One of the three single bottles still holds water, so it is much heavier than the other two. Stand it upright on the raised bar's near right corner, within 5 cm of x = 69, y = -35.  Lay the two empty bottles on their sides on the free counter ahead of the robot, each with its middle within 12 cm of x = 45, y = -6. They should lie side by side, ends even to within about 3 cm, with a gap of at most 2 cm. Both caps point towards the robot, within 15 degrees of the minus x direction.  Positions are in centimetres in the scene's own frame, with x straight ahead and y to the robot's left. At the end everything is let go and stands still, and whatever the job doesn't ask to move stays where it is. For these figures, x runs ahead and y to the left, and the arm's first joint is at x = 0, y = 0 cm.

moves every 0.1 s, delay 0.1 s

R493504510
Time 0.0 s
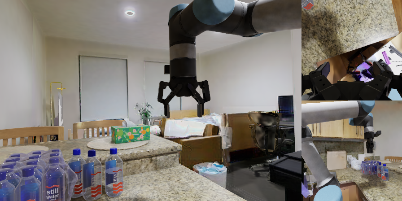C499 R525512374499600501600501505085

R485509519
R480512526502496502495
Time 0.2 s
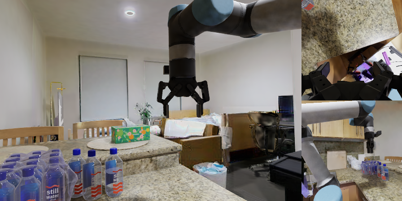C499 R522514378499600501600501505085

R480512525505492505495
R480512525510485509493
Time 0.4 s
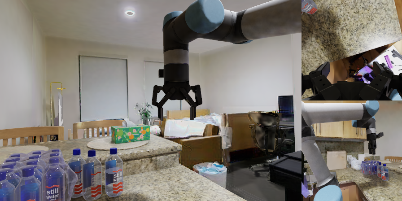C499 R519515382496600504600503509080

R479513525512481512500
R479514526514477513500
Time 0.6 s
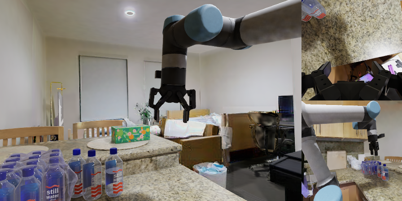C499 R515517387488599511597509521077

R479514526514476514500
R479514526515476514500
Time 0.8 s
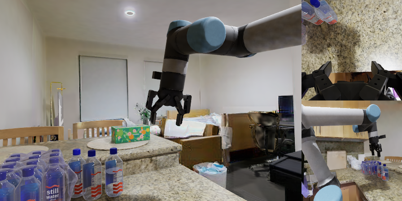C499 R511520392478596517592515537077

R479514526515476514500
R478514526515477514494
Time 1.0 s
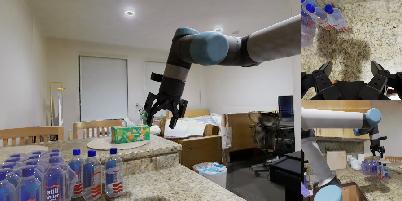C499 R507522397466591522583519552077

R478514526515476514494
R478515526514476514492
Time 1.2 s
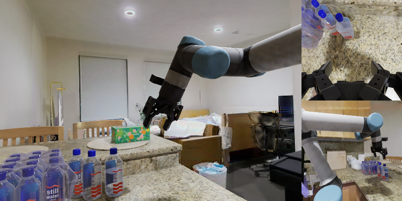C499 R502524402454585525573520565071

R479515526514476514500
R478515526514477514495
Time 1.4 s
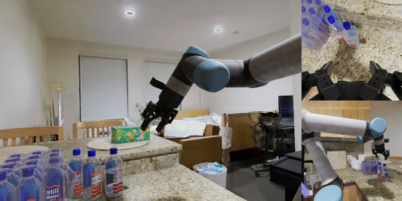C499 R498526407443578524560519578069

R479514526515477514500
R478515525515476514500
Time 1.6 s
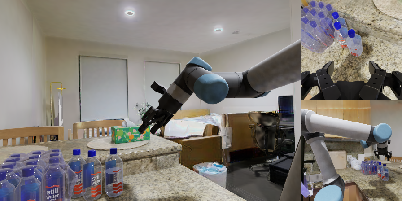C499 R494528412433570523546516587066

R479515525515476514500
R480514523513478513500
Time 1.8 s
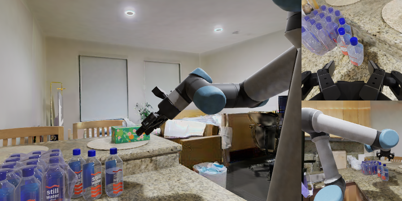C499 R490530416423562518530510595066

R482513522512480512500
R484511520508486508493
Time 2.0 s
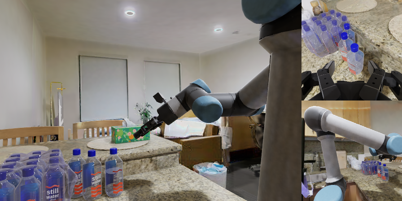C499 R487532421417554512517504598066

R485511519506491505493
R491507511502497502494
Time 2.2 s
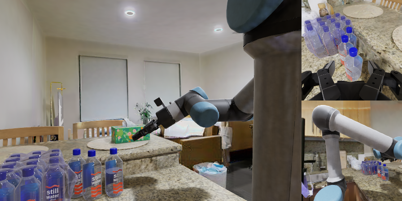C499 R484534424414551509511501599059

R497504505
R500500500
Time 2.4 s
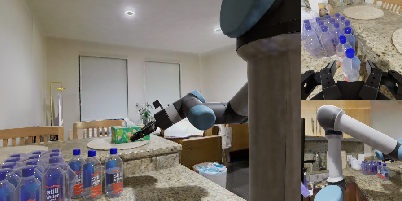C499 R483535425414550508510500600059

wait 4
R490507500
R480514501
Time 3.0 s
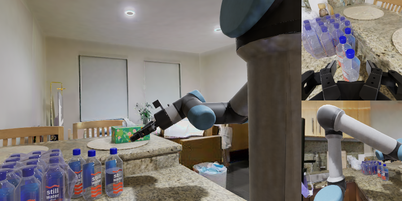C499 R482535426414550508510500600059

R467522501
R461525501
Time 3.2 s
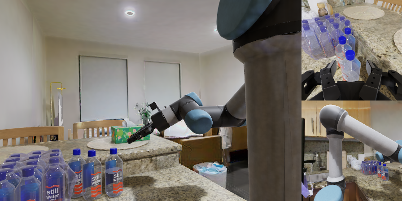C499 R477538426414550508510500600059

R460525501
R463524502
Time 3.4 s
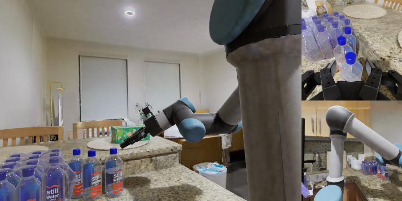C499 R469543426414550508509500600059

R472518502500500500490
R478514501500500500490
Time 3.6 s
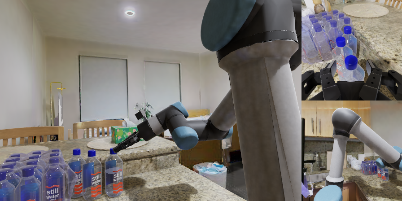C499 R463547426414550508509500600058

R490506501500500500460
R496503501500500500460
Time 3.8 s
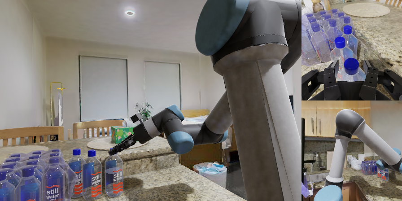C499 R461548426414550508509500600047

R500500501500500500460
R499500500500500500468
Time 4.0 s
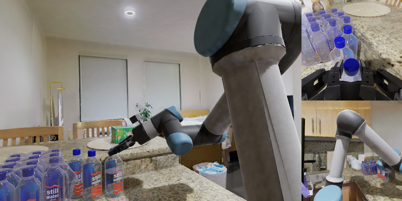C499 R461548426413550508509500600027

R500500500500500499473
R500500500500500499473
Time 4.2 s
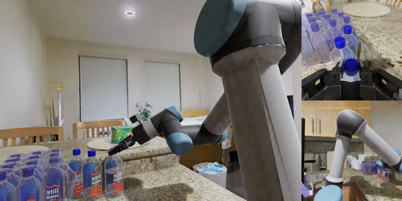C499 R461548426414550508509500600027

R500492500500500500473
R500484500
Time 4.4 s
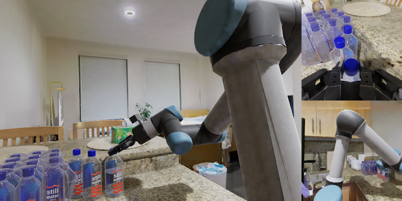C499 R461548426414550508509500600026

R500479500
R500478500
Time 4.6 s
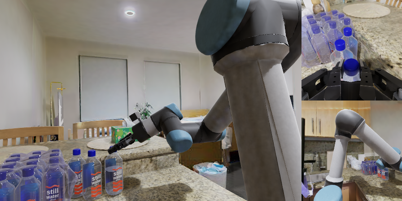C499 R461544426414550508509501600026

R500485500
R500492500
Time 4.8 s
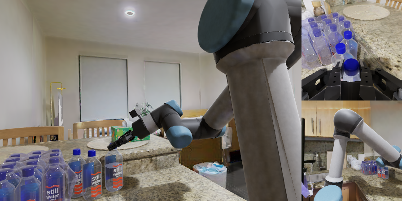C499 R461541426414550508509501600026

R500497500
R500497500
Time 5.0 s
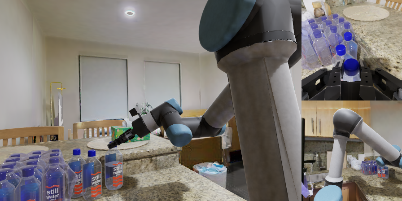C499 R461541426414550508509500600026

R500498500
R500498500
R500498500
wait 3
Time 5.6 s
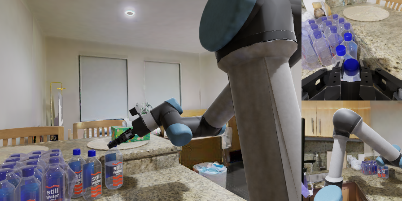C499 R461541426414550508509500600026

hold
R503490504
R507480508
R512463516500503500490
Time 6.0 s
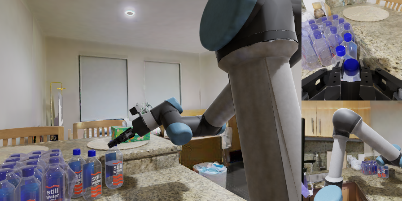C499 R462538428414550508509500600026

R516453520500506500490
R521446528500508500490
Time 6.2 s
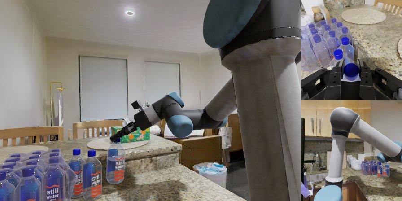C499 R464530431414550511512500599020

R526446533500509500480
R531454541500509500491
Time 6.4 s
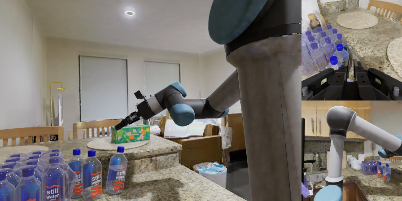C499 R468520437415550515518500598001

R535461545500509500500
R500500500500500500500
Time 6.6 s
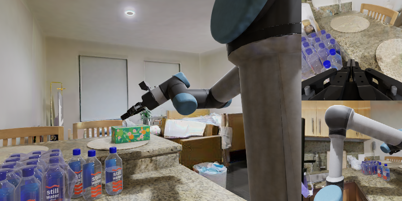C499 R474512445416550520523500597001

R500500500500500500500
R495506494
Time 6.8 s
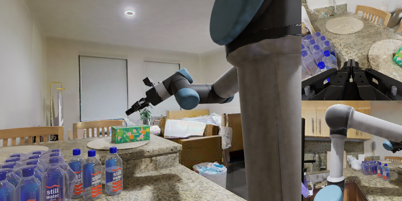C499 R472514441415550519521500598001

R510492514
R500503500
